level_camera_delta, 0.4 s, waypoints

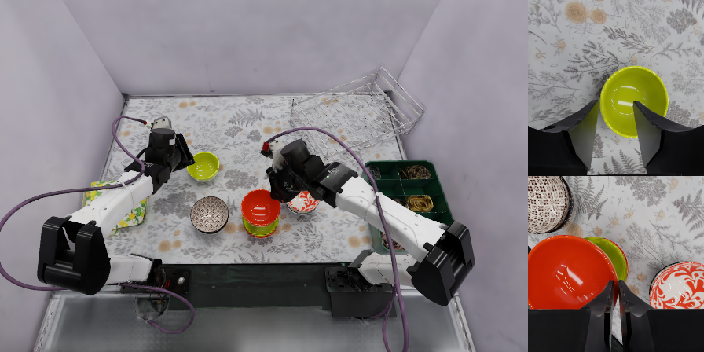R 20 721 341, -58 74 34, 69 23 69, 5. L -270 762 493, -4 63 78, 95 -22 23, 39. Camera 888, -1 88 48, 100 1 0

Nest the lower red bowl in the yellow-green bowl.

R498510501501499498495 L499504501500501500499
